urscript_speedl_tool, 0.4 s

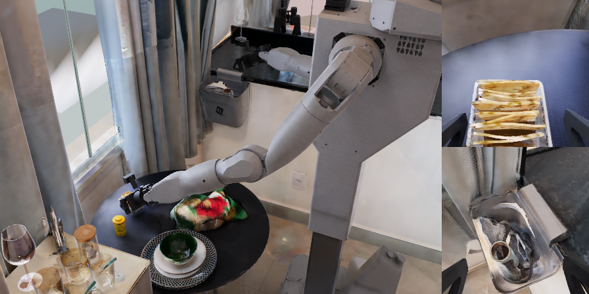R 105 1071 2321, -55 57 61, 75 1 66, 88. L -369 1311 1523, -55 64 54, 70 0 71, 88. Base. Camera 1349, 0 56 83, 100 0 0

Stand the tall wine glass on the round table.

speedl(in_tool([0.000, 0.000, 0.000, 0.00, 0.00, 0.00]), a=5) # right
rq_move(0) # right
speedl(in_tool([0.071, 0.016, -0.095, 0.00, -0.01, 0.02]), a=5) # left
rq_move(0) # left
set_base([0.000, 0.000, 0.000])
